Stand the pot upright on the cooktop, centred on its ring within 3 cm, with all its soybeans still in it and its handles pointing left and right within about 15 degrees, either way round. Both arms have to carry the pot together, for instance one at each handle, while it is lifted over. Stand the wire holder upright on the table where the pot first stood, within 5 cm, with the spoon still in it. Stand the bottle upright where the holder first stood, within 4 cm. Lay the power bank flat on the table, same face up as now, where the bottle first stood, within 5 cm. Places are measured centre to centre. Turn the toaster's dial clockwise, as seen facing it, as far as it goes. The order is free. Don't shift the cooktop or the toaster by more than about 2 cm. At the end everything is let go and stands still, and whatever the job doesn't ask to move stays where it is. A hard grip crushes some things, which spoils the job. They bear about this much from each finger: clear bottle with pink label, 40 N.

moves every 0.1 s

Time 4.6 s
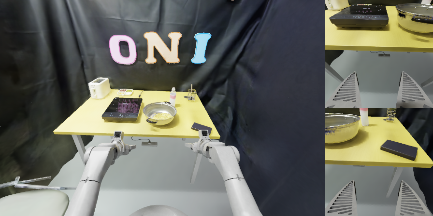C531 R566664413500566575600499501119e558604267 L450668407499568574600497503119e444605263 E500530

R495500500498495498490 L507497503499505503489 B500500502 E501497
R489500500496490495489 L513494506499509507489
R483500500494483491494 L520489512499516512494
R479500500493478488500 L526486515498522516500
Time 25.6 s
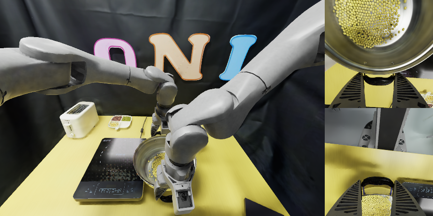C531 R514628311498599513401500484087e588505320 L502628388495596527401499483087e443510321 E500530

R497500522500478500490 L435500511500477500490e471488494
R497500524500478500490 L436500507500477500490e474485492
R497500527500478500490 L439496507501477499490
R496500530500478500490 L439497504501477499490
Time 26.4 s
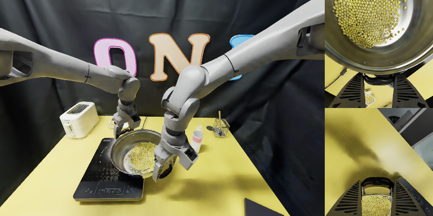C531 R507628335490599509432500426087e585504320 L450629388479596518433499426087e422504314 E500530

R487503543500476500490 L443498493501475500490
R485503540499477500490 L447501489500476500490
R484503536499479499490 L453502487500478499490
R483504532499482500490 L460503487500481499490e492492493
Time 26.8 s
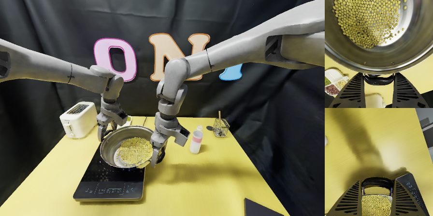C530 R501628351488599506459500409087e576510324 L430629384474596510460499408087e414503310 E500530

R483505530499484500490e475520507 L464503487500482500490e497490495
R483504531500485500490 L469498493501484500490
R483504530500486500490 L472499493500485500490
R482504526499487500490 L474503490500486500490
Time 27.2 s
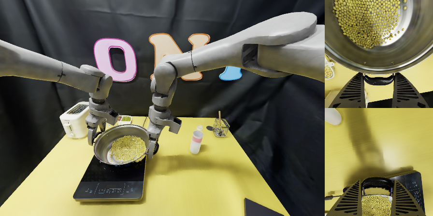C530 R494628363488599503480500402087e566515326 L418629380473596505481500402087e413501308 E500530

R482506524500488500490 L476504490500487500490
R484506520500489501490 L481505491500489500490e503495500
R486507517500491501490 L484506492500490500490e506494502
R491511513500494500490 L491506499501494500490
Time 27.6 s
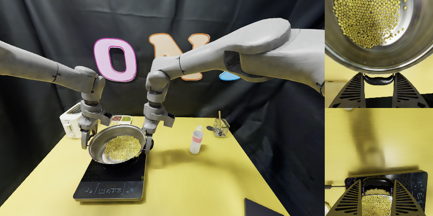C530 R489630370487599501492500400087e559517326 L411631376472596501494499400087e412501307 E500530

R496516507500497500490 L497513501500497500490
R498517501 L499516499
R499514500 L500514499
R500509500500499500523 L501508500500500500522
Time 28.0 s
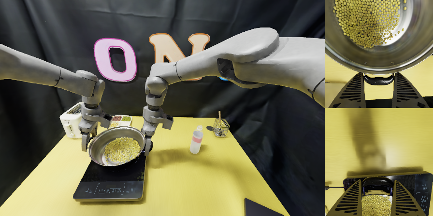C530 R488635371487599500494499400089e557521326 L409635376472596500496499400089e413503309 E500530

R500505501500499500523 L501504500501500500522e505498502
R500503501500499500517 L501502501501500500516e504497502
R501503500 L501499502
R502503499 L501500502
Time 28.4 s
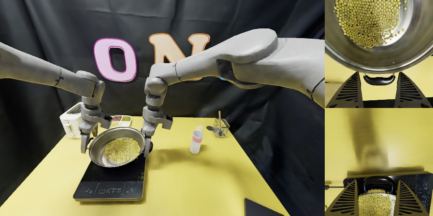C530 R487635372487599500495500400107e556522326 L410636376472596500497500400106e414502309 E500530

R502503500
R501502500
hold
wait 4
R501489500 L503489500
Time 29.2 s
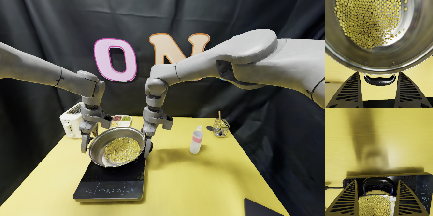C530 R488635372487599500496499400107e557521326 L410635376472596501496500400106e414502309 E500530

R502477500 L507477499
R506470502501502500500 L505474500500498500500
R509468502501504501500 L500477502501497501500
R522471505501509501513 L484487507503492503500
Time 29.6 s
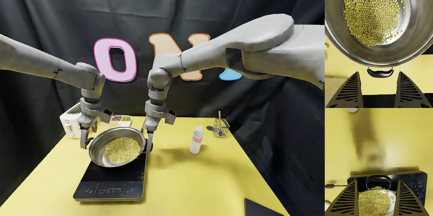C530 R491626372487599501492500400110e561515325 L409627377471596501500501400106e415498308 E500530

R535473509501514500513 L470495510505488505500e509498504
R549474512501520500508 L453502514507483508500e509507508
R555474513501523500500 L444502520509481510500
R560476515501524500500 L439508519511480510491
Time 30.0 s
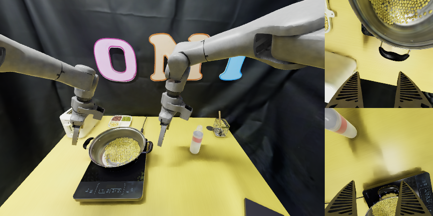C530 R510618376488599505465501406119e575509324 L390627383460591503523513404105e417502311 E500530

R559477517501523501500 L438512517511480509491
R559479518502523502500 L439513515512479508483
R559480519503524503500e538486484 L439514515514479508483
R560481520503524503500e536486482 L441516512517478508483
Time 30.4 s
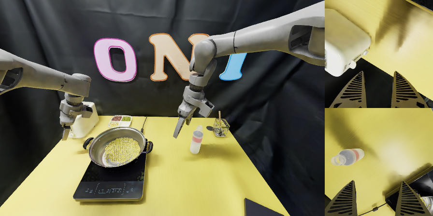C530 R534612383488599511437501422119e590506320 L365630391448585508546536419079e418514315 E500530

R558478526505523504500 L442517510519476507483
R557482527505522504500 L446518506521475505483
R559486526505523504500 L450519505522475504483
R558492527507522505500 L457519501523476502485
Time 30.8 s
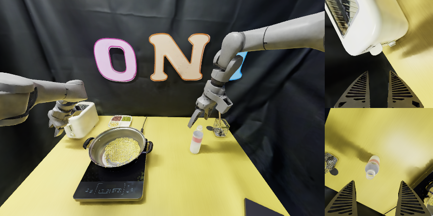C530 R557607394488597521416501446119e603506313 L345634397438577515565561455051e419528316 E500530

R558498529508520505500 L463519500524478501491
R557504528509519505500 L467518498524479499500
R556508528510519505500 L469517498525479497500
R556514527510518505500 L473515500527480495500
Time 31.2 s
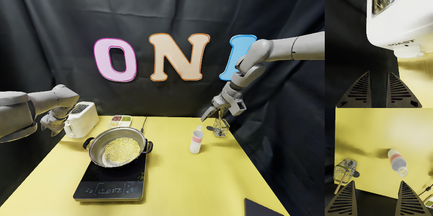C530 R579608407489592537405501470119e614512305 L335639400434571524574568501046e413537311 E500530

R555517526511517504500 L474514499529480494500e460526467
R555521526511516503500 L476514499530481492500e459530461
R554523526511515503500 L479517496530481490500
R550523524511514502500 L483516496530482488500
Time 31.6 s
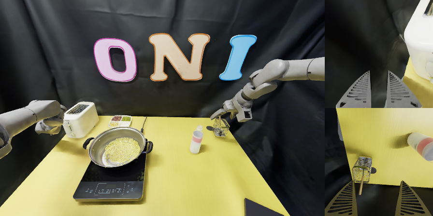C530 R597615417494586551401500488119e621519299 L328642401434567535574550544046e400546299 E500530

R547523522510512501500 L486514496531484488500
R534518515507509500500 L490511494526488489500
R524514510505506500500 L494511491520492490500
R514509506503504500500 L497507494513496494500
